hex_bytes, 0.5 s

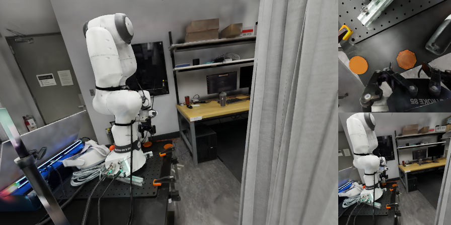R -218 416 813, -8 99 -15, -88 0 47, 80. Camera 468, -4 28 96, 99 13 0

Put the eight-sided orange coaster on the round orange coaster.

7FE8229038397F767716D
